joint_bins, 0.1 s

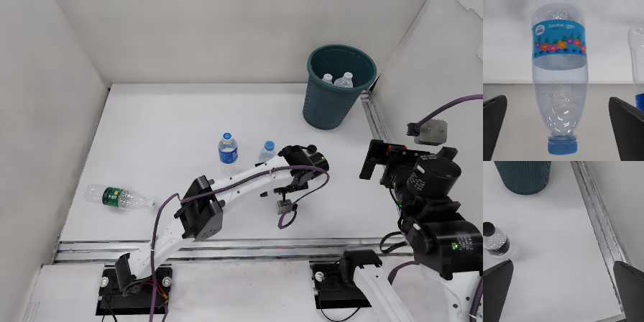R joints 2 36 64 -49 18 0, 203 -345 336, 91 -27 -31, -24 -96 12, 93. L joints -65 144 139 -80 -28 106, 322 -108 111, 46 13 -88, -21 98 4, 94. Camera -108 11 854, 52 -2 -86, -2 -100 1

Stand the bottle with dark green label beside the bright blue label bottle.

128 128 128 128 128 128 253 126 119 115 128 131 120 254
